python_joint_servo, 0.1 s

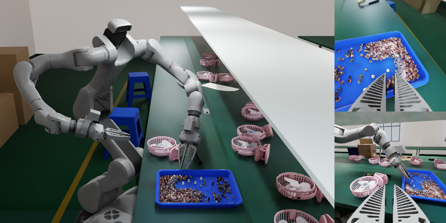R joints -134 -33 42 -125 41 21 48, 262 -262 190, 68 67 -30, 71 -71 -1, 19. L joints 1 22 62 -95 -34 58 -26, 528 -167 75, 18 -62 -76, -96 -29 1, 19. Base. Camera 1234 -1353 847, -53 78 -34, 83 56 0
right.servo_j([-2.340, -0.584, 0.728, -2.182, 0.721, 0.362, 0.833])
right.gripper.move(0.019)
left.servo_j([0.014, 0.390, 1.087, -1.650, -0.596, 1.013, -0.445])
left.gripper.move(0.019)
base.move(0.000, 0.000, 0.000)

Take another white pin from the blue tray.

right.gripper.move(0.021)
left.servo_j([0.006, 0.362, 1.094, -1.618, -0.588, 1.015, -0.437])
left.gripper.move(0.021)
